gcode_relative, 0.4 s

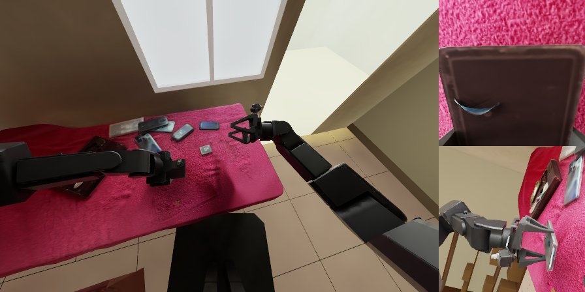R 517 -29 191, 1 100 0, 33 0 -94, 99. L 413 218 63, 25 -17 -95, -97 -11 -23, 73. Base. Camera 220 24 563, 53 -1 -85, 0 -100 1

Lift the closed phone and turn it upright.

T1 G91 G1 X0.0 Y0.0 Z0.0 A0.0 B0.0 C0.0 S100.0
T2 G91 G1 X11.5 Y-16.5 Z22.0 A-4.1 B-12.1 C-10.8 S57.6
